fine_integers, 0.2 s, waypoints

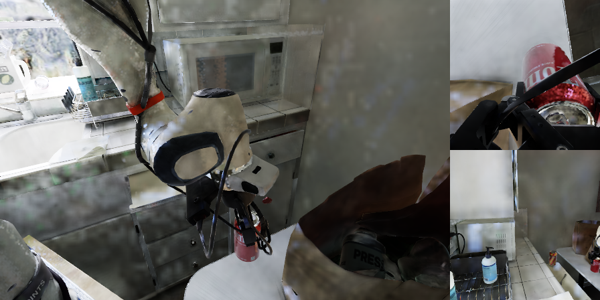R 340 -271 142, 11 -13 -99, 80 60 1, 62. Camera 1 -410 576, 76 42 -50, 47 -88 -3
33972,-27118,14230,13303,26722,-1028,6192

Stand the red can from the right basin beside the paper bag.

33103,-28038,10630,12900,26929,-1277,6255
